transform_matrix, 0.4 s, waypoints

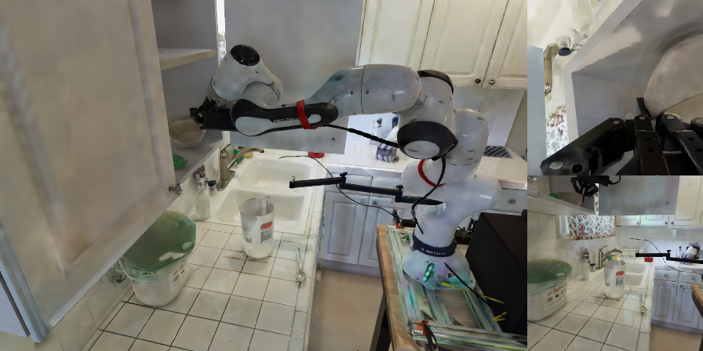R 760 -14 547, 55 -47 -69, 77 60 20, 7. Camera 375 924 856, 17 -88 -44, -98 -19 0
matrix: -0.321 0.771 0.551 0.760 0.640 0.605 -0.474 -0.014 -0.699 0.200 -0.687 0.547; gripper: 0.007

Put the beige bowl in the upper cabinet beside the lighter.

matrix: -0.289 0.767 0.573 0.767 0.656 0.595 -0.465 -0.007 -0.697 0.242 -0.675 0.541; gripper: 0.000
